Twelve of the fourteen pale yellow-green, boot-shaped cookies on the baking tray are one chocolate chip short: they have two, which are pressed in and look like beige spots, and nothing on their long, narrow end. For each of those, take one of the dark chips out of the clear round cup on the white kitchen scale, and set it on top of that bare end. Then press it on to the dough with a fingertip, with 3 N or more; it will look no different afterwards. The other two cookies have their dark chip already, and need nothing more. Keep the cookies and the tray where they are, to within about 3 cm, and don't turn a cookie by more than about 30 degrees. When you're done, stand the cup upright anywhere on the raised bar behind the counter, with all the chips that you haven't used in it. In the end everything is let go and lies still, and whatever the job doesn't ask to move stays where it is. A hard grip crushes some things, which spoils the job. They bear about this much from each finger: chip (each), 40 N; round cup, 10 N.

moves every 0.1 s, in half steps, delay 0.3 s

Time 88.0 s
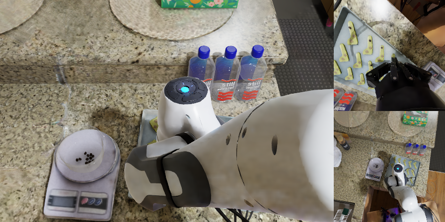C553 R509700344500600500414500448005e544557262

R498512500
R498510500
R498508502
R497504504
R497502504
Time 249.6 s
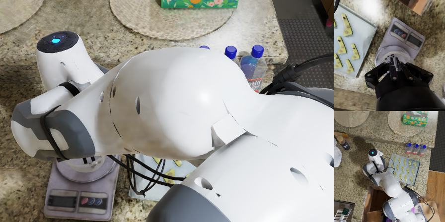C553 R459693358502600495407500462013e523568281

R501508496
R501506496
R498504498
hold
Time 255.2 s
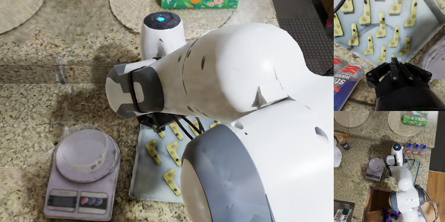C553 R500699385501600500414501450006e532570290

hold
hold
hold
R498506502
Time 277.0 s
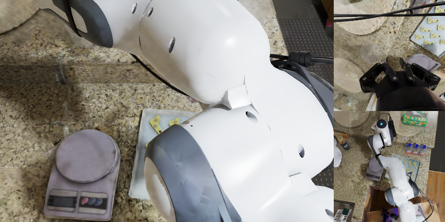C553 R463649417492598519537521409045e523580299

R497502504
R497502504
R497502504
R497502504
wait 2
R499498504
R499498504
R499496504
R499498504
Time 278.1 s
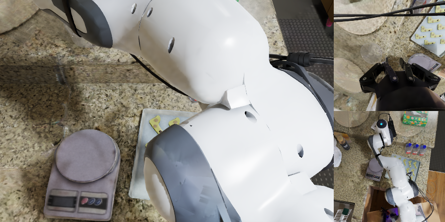C553 R462649417492598519537521409045e523580299

done
